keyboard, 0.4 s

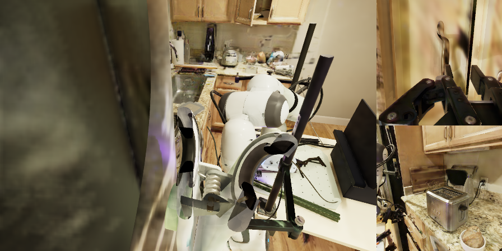R -2 871 408, -80 52 30, 51 85 -11, 31. Camera 759, 0 57 82, 100 0 0

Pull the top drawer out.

> r1 x1
